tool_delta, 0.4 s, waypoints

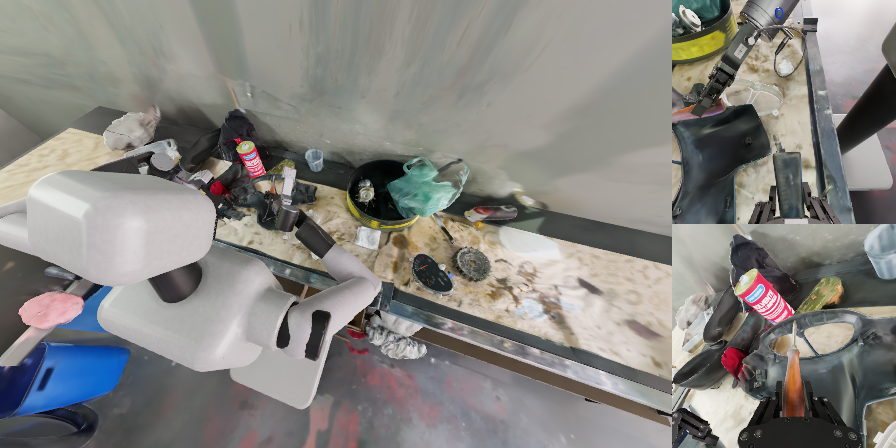R -264 687 574, -44 48 76, 82 57 11, 25. L -425 701 486, 60 78 -18, -28 0 -96, 32. Camera 850, 0 85 53, 100 0 0

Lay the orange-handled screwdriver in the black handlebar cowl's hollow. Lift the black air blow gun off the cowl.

R454471519485487473475 L500500500500500500468
